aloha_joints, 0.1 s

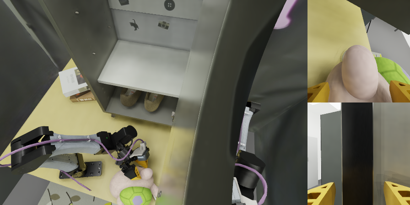R joints 157 54 46 55 55 -42, -158 -93 485, -3 91 42, 100 3 1, 49. L joints -70 79 27 1 58 6, -40 7 101, -68 -60 -41, -71 40 58, 63. Camera -153 -39 889, 50 -3 -86, -7 -100 0
[-1.226, 1.381, 0.480, 0.014, 1.009, 0.113, 0.68, 2.735, 0.940, 0.798, 0.958, 0.963, -0.733, 0.53]

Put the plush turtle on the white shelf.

[-1.250, 1.402, 0.476, 0.128, 0.963, 0.058, 0.67, 2.735, 0.940, 0.798, 0.958, 0.963, -0.733, 0.53]
